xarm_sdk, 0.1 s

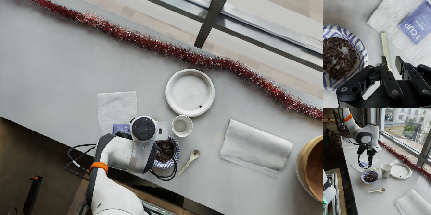R 376 106 61, -8 4 -100, 41 91 1, 23. Camera 424 49 1065, 8 2 -100, 37 -93 1
arm.set_servo_cartesian([375.9, 105.8, 61.0, 179.6, -5.0, 155.8])
arm.set_gripper_position(228)

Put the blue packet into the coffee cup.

arm.set_servo_cartesian([375.3, 118.2, 69.7, 180.1, -12.2, 143.8])
arm.set_gripper_position(237)
